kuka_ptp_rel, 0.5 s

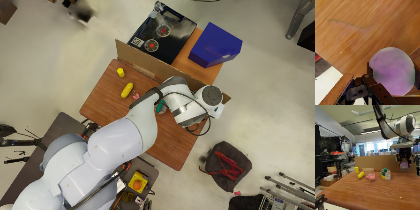R joints -6 51 -18 -80 19 131 10, 698 -242 72, 4 1 -100, 64 77 3, 54. Camera 461 -167 1056, 15 8 -98, 54 -84 1

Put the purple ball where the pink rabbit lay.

PTP_REL {A1 0.38, A2 0.11, A3 -0.47, A4 0.12, A5 0.17, A6 -0.29, A7 0.11}
GRIP(13.7)
